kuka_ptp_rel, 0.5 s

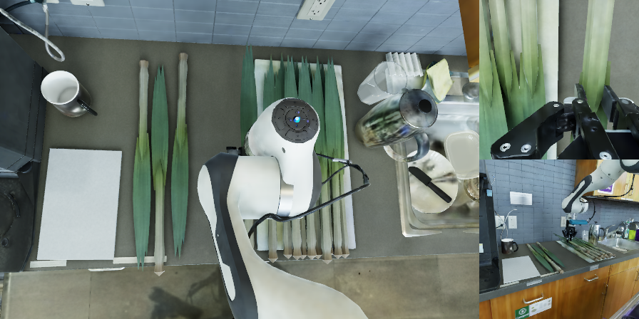R joints 26 19 -29 -113 13 129 -2, 606 -13 227, 2 1 -100, 15 99 2, 23. Camera 489 141 998, 15 -16 -97, -16 -98 14

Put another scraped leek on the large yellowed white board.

PTP_REL {A1 -3.68, A2 0.81, A3 -0.87, A4 -0.28, A5 0.83, A6 0.77, A7 -5.08}
GRIP(0.4)
